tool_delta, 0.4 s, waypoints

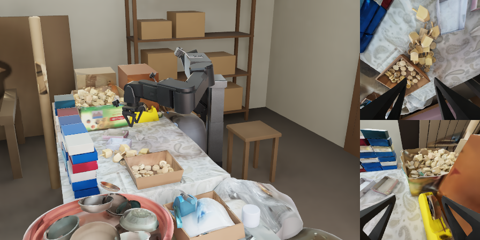R -216 620 2172, -93 37 -9, -10 -3 99, 99. L -221 608 1630, -1 100 0, 34 0 94, 56. Base. Camera 816, 0 34 94, 100 0 0

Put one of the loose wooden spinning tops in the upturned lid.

R500500500500500500500 L494500509499506497499 B500500499
